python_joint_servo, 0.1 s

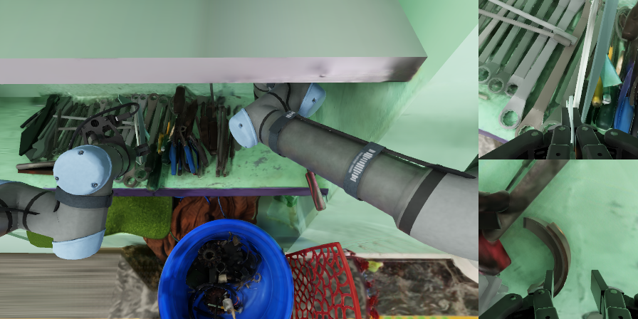R joints -47 -135 -68 -64 78 165, 690 -77 64, 17 -11 -98, -82 53 -20, 38. L joints -102 -95 -133 -9 107 -33, 496 307 140, 57 17 -81, 39 -92 9, 3. Camera 148 2 756, 48 1 -87, 4 -100 0
right.servo_j([-0.814, -2.348, -1.190, -1.124, 1.369, 2.882])
right.gripper.move(0.038)
left.servo_j([-1.789, -1.655, -2.323, -0.159, 1.861, -0.573])
left.gripper.move(0.003)

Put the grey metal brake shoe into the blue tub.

right.servo_j([-0.816, -2.354, -1.192, -1.119, 1.367, 2.882])
left.gripper.move(0.000)
